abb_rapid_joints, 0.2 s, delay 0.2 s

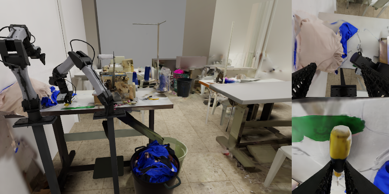R joints 54 124 90 -55 10 -118, 260 95 22, 16 -9 -98, 13 99 -7, 24. L joints 12 76 100 -83 7 10, 279 259 329, 51 -2 -86, -1 -100 1, 94. Camera -947 -256 466, 92 -21 -34, -22 -98 0
T_ROB_R: MoveAbsJ [54.4,123.6,89.8,-54.9,10.4,-118.5], vmax, fine, tool0;
T_ROB_R: g_MoveTo 23.8;
T_ROB_L: MoveAbsJ [11.6,76.2,99.9,-83.1,7.3,9.9], vmax, fine, tool0;
T_ROB_L: g_MoveTo 94.0;

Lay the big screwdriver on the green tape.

T_ROB_R: MoveAbsJ [54.5,123.5,89.8,-52.0,10.7,-118.7], vmax, fine, tool0;
T_ROB_R: g_MoveTo 0.0;
